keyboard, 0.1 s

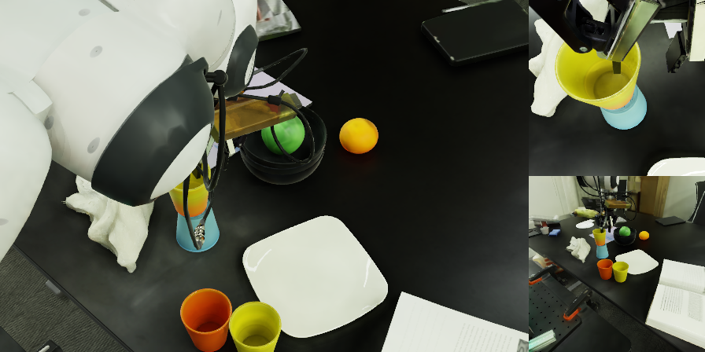R -91 803 745, -13 99 -9, 83 15 53, 44. Camera 958, 0 74 67, 100 0 0

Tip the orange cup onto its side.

> d1 r18 s2 k1 l1 x1
